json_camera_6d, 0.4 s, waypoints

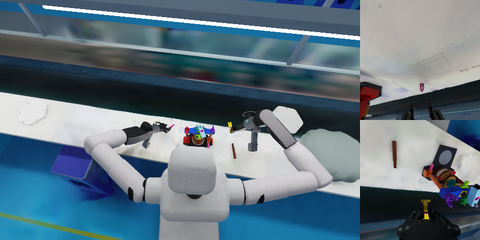R 316 66 1150, -34 27 90, -94 1 -35, 7. L -88 49 1368, 48 -6 88, -72 -59 35, 31. Camera 1297, -2 -47 -88
{"right": {"position": [0.316, 0.066, 1.150], "rotation": [0.101, 0.963, -0.250, -0.937, 0.008, -0.350], "gripper": 0.007}, "left": {"position": [-0.088, 0.049, 1.368], "rotation": [-0.498, 0.802, 0.329, -0.724, -0.594, 0.351], "gripper": 0.031}}

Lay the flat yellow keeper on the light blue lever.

{"right": {"position": [0.201, 0.072, 1.110], "rotation": [0.263, 0.905, -0.335, -0.956, 0.197, -0.219], "gripper": 0.000}, "left": {"position": [-0.097, 0.055, 1.385], "rotation": [-0.513, 0.790, 0.337, -0.713, -0.610, 0.346], "gripper": 0.030}}
